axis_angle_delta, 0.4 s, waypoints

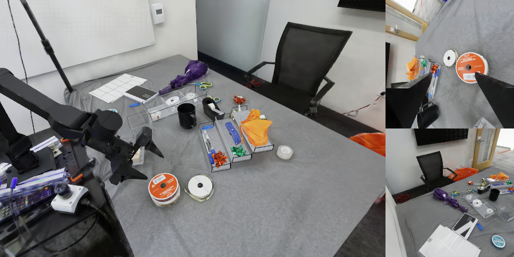R 357 -357 139, 58 -47 -67, -73 7 -68, 86. Camera 271 -740 606, 40 63 -66, 82 -58 -5

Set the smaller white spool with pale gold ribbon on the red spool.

position: 3.9 -3.0 -2.2; rotation: -0.43 0.56 0.71 27.3; gripper: 8.6
